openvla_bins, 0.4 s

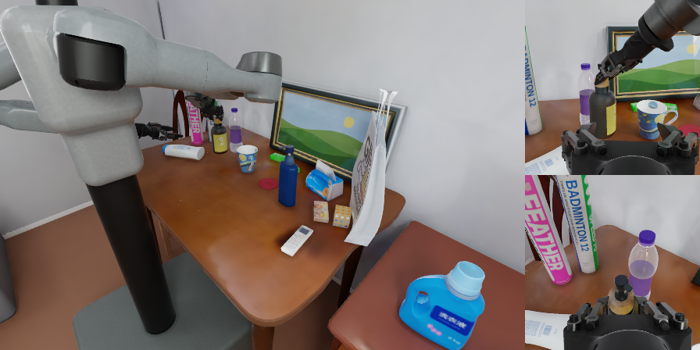R -204 -250 1209, 7 20 98, 100 5 -8, 35. L -341 -171 1077, 81 -2 58, 53 42 -73, 89. Camera 614, 0 -86 -51

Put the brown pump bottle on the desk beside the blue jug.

128 141 110 127 117 122 0 128 128 128 128 128 128 255
